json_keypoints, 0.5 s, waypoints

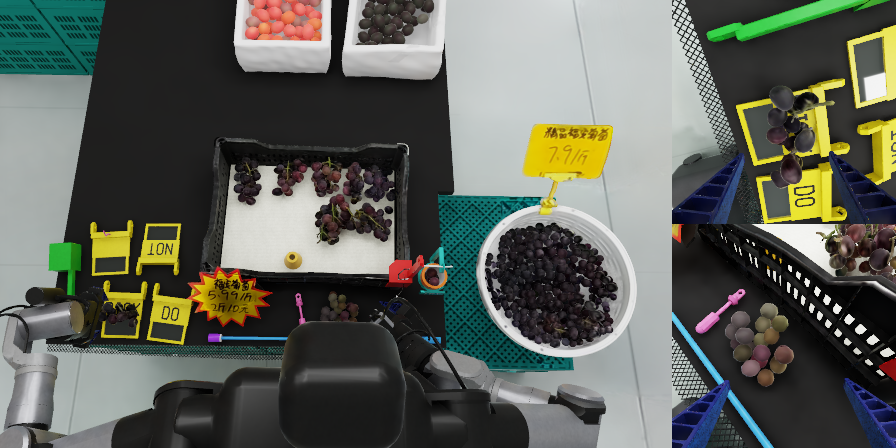R 226 -112 90, 55 56 -62, 73 -68 3, 102. L 224 572 105, 17 10 -98, 97 -19 15, 78. Camera 79 -8 1394, 29 -1 -96, 1 -100 2
{"right": {"points": [160.5, -179.1, 164.5, 181.0, -70.1, 88.0, 270.8, -153.1, 91.7]}, "left": {"points": [203.5, 559.1, 222.5, 271.9, 562.4, 112.5, 176.8, 580.6, 97.5]}}

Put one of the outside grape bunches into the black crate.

{"right": {"points": [183.5, -145.2, 152.0, 174.1, -37.8, 71.1, 281.7, -97.5, 72.8]}, "left": {"points": [203.5, 559.0, 222.5, 271.9, 562.4, 112.5, 176.8, 580.5, 97.5]}}
